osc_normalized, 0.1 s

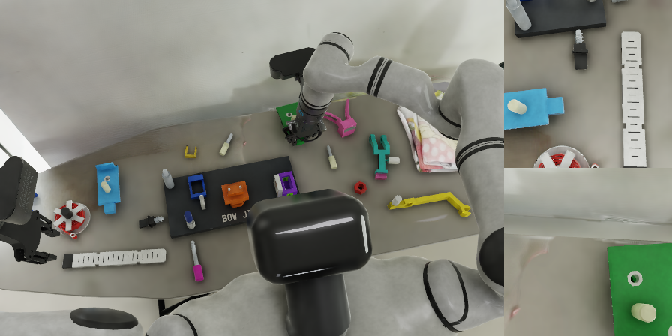R 435 -127 32, 17 1 -98, 10 -100 0, 20. L 264 404 98, -3 -26 -96, -99 12 0, 39. Camera -61 85 870, 47 -9 -88, -20 -98 0

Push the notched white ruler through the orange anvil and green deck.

[0.000, 0.000, 0.000, 0.000, 0.000, 0.000, 1.00, 0.001, 0.022, -0.004, 0.000, 0.000, 0.000, -0.26]
